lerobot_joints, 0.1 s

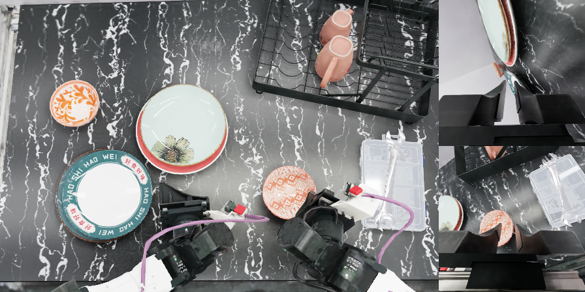R joints 53 67 36 -29 53 71, 244 -171 112, 82 -25 -52, -42 -88 -24, 35. L joints -58 90 33 3 -54 46, 270 151 69, 86 13 -49, -49 -1 -87, 19. Camera 123 39 1025, 25 0 -97, -1 -100 0
{"right_j1.pos": 52.9, "right_j2.pos": 67.1, "right_j3.pos": 36.4, "right_j4.pos": -29.4, "right_j5.pos": 53.1, "right_j6.pos": 70.6, "right_grip.pos": 39, "left_j1.pos": -58.2, "left_j2.pos": 90.3, "left_j3.pos": 32.9, "left_j4.pos": 3.3, "left_j5.pos": -53.8, "left_j6.pos": 46.3, "left_grip.pos": 22}

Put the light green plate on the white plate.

{"right_j1.pos": 52.9, "right_j2.pos": 67.1, "right_j3.pos": 36.4, "right_j4.pos": -29.4, "right_j5.pos": 53.1, "right_j6.pos": 70.6, "right_grip.pos": 38, "left_j1.pos": -54.4, "left_j2.pos": 94.0, "left_j3.pos": 32.4, "left_j4.pos": 17.2, "left_j5.pos": -42.0, "left_j6.pos": 58.1, "left_grip.pos": 22}
